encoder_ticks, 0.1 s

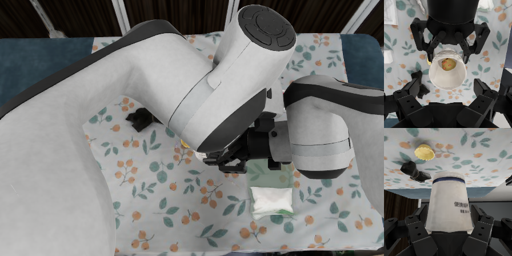R joints 23 0 -13 -153 85 119 -14, 366 -5 160, 0 88 -47, -100 0 0, 66. L joints -13 -14 -23 -136 1 118 6, 369 2 263, -1 14 -99, -100 -6 0, 85. Camera 149 19 837, 36 3 -93, 10 -100 0
2307,2050,1902,303,3014,3404,1884,66,1899,1893,1786,506,2060,3390,2112,85

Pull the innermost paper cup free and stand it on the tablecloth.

2308,2044,1903,299,3015,3407,1886,66,1901,1911,1780,482,2071,3427,2099,85
